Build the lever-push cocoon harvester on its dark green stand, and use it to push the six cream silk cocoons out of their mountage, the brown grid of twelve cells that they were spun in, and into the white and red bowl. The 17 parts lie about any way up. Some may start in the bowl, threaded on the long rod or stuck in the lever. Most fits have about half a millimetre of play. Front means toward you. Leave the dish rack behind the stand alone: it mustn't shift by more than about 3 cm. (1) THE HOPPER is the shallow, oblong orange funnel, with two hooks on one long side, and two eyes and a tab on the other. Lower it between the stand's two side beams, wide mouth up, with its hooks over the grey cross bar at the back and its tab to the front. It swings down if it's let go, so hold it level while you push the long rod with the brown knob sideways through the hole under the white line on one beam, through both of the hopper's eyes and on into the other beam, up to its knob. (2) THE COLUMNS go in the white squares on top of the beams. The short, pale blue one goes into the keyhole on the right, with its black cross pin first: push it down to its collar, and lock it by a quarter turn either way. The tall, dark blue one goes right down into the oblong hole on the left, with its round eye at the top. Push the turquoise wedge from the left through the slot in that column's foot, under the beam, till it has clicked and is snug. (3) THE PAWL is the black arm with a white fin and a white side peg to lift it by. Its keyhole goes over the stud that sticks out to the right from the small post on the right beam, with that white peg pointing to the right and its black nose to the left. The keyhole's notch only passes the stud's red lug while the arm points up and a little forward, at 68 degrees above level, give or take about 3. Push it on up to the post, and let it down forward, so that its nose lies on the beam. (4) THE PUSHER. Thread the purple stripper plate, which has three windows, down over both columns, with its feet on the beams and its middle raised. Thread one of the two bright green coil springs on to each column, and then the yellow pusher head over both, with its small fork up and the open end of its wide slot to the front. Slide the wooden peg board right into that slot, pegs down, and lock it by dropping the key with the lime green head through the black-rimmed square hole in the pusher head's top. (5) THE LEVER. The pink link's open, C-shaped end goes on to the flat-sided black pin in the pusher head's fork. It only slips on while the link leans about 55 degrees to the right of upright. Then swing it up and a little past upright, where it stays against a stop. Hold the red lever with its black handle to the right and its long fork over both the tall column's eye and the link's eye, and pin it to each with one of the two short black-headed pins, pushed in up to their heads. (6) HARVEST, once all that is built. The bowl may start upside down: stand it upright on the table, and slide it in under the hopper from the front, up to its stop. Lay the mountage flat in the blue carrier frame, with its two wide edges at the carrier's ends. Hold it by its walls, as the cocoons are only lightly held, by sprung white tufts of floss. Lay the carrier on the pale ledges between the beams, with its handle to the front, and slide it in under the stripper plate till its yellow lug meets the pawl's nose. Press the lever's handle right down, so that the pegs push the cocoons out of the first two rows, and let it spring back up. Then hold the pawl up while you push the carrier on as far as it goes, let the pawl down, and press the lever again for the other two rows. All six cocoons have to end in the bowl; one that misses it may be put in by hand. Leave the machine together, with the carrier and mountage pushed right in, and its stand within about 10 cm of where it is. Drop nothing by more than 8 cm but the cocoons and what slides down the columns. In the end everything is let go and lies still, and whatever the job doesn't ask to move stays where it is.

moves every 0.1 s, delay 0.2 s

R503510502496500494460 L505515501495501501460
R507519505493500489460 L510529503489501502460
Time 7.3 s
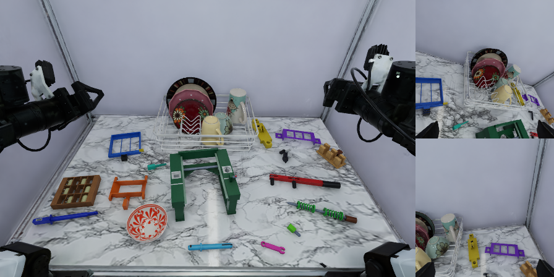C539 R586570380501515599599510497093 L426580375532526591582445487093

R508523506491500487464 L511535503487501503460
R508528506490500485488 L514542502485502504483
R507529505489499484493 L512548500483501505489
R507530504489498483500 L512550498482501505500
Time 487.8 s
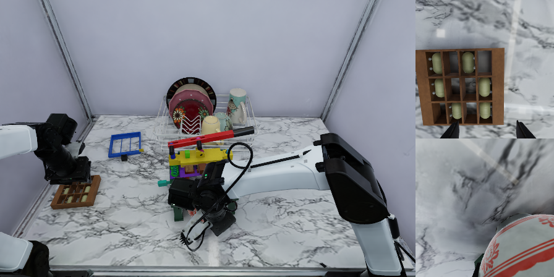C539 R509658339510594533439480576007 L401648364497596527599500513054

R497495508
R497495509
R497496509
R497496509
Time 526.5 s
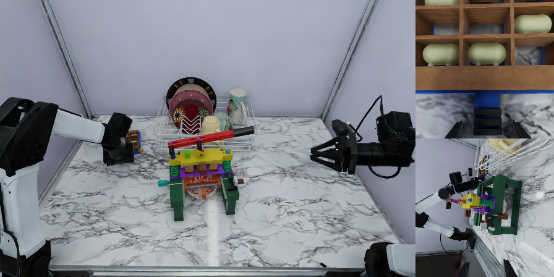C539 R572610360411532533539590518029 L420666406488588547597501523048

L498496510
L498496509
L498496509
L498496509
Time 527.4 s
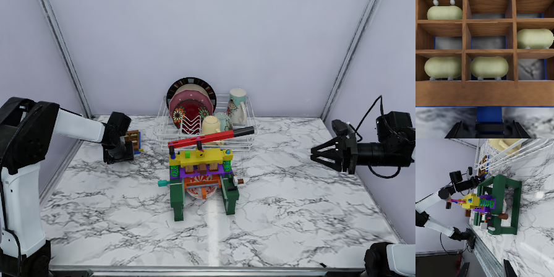C539 R572610360411532533539590518029 L419666408488587548597500524048

L501497502
L501497501
L501498501
L501498500
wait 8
L500499500500500500460
L500499500500500500460
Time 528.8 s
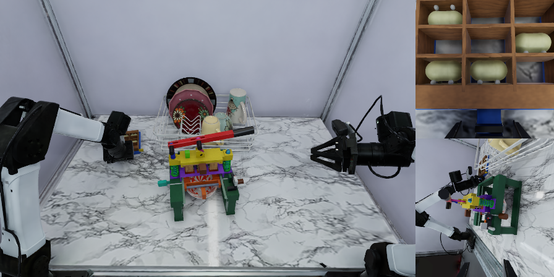C539 R572610360411532533539590518029 L419666409489586549597500523048

L500499500500500500468
L500499500500500500479
L500499500500500500479
L500499500500500500479
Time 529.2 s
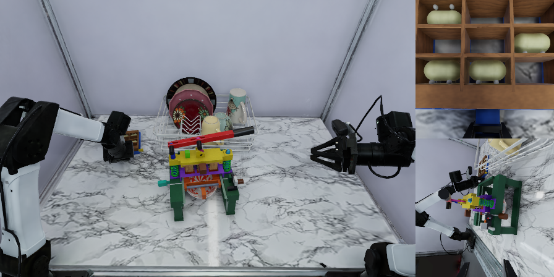C539 R572610360411532533539590518029 L419666409489587549597499523022

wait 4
L500487500
L500475499
L502457493
L504441489501501500490
L508433477503501500490
L511433466503501499490
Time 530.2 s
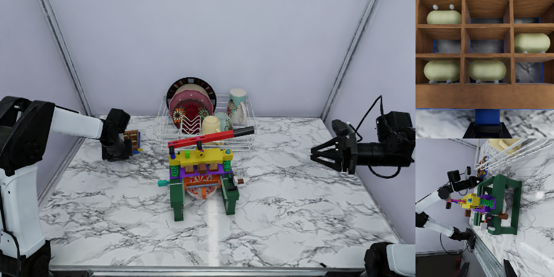C539 R572610360411532533539590518029 L419660406489588546597500523022

L513449456
L511468451
L507485449496498502490
L500501461495497503490
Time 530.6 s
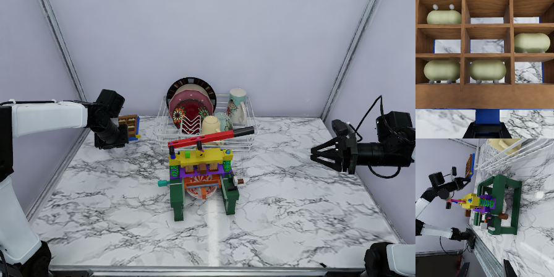C539 R572610360411532533539590518029 L423639399493585553598496519022

L499501463496497504490
L499497463498496504490
L502493456499496504490
L502493466500497503490
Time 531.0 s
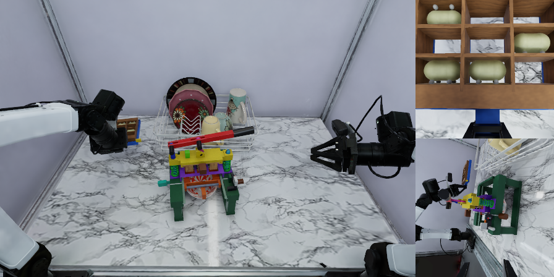C539 R572610360411532533539590518029 L427635387494587550598496518022

L500495466500496503490
L499499465499495504490
L500502457498495505490
L500502466499496504490
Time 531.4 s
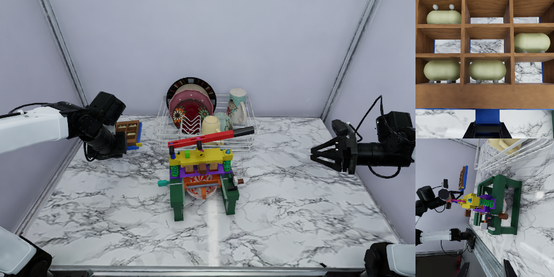C539 R572610360411532533539590518029 L430631377496586550599495516022

L498501466500495504490
L497503465500494505490
L499505457499494506490
L498505467500495505490
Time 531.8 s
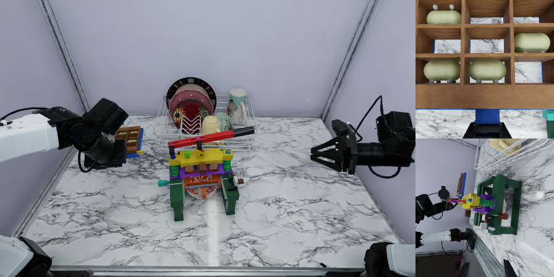C539 R572610360411532533539590518029 L434629366497587550599495515022

L495505468500494505490
L494506467500493506490
L496506459500494507490
L496506468501495506490
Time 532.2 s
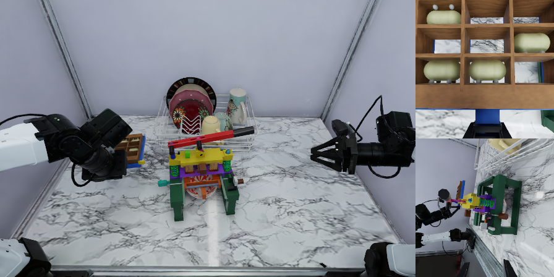C539 R572610360411532533539590518029 L438628354498587549599494514022

L493506469501493506490
L493506469502492507490
L496506463502493508490
L495506472502494507490
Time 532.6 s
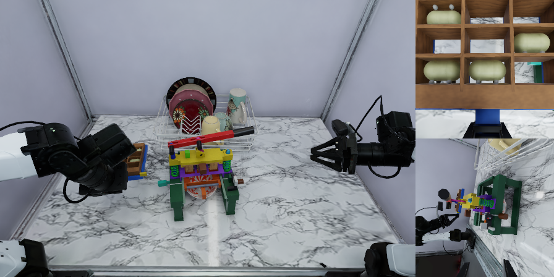C539 R572610360411532533539590518029 L442627343500588548599493512022

L494504475503492507490
L497502476504491506490
L504500468505493507490
L503499478505494506490
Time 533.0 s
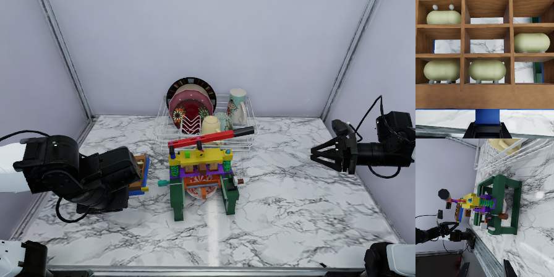C539 R572610360411532533539590518029 L445628331499589545599495512022

L506497482506493505490
L508497484507492505490
L515497477507494506490
L511499484507495505490
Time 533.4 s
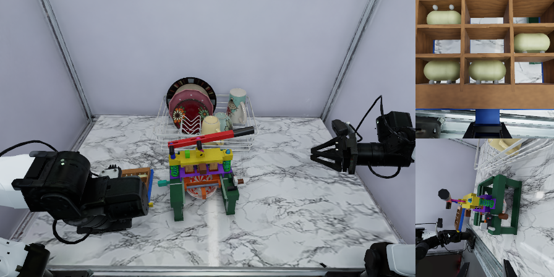C539 R572610360411532533539590518029 L450629320499590544599495512022

L513499488507495505490
L514498490507494505490
L524498485507496505490
L517500490507497505490
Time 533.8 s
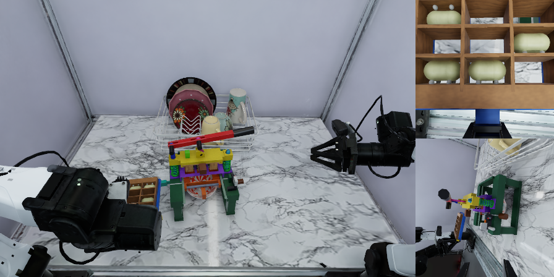C539 R572610360411532533539590518029 L458629312499590544599495513022

L518501494507497506490
L521501497507497506490
L531501495507498506490
L521503498506499506490
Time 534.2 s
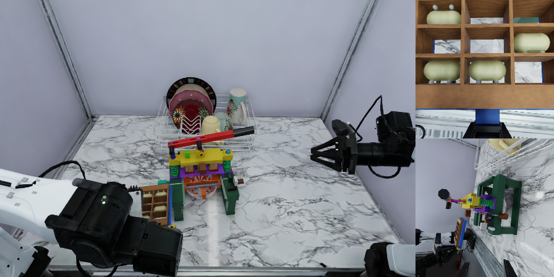C539 R572610360411532533539590518029 L467628306499590544599495514022

L520504504506499506490
L522503510506498506490
L532503512506498506490
L535508517507498507490
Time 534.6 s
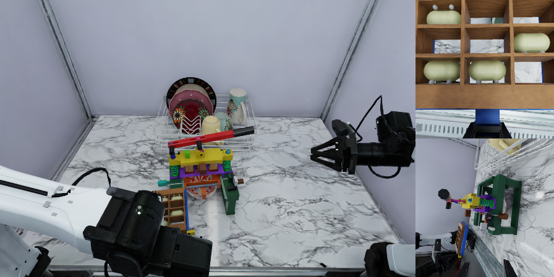C539 R572610360411532533539590518029 L478629303499590544599494514022

L530510523507499508490
L515507522507500508490
L510505522507500508490
L509505521507501508490
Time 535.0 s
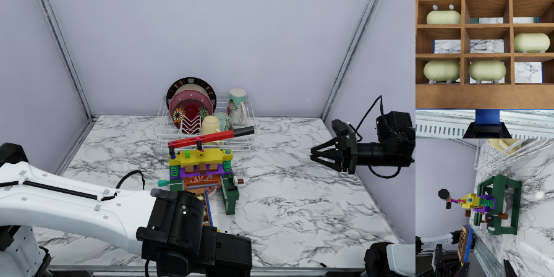C539 R572610360411532533539590518029 L492631305499590544598492517022

L507504519507501508490
L506508521507501508490
L503509521507501509490
L502506519507501508490
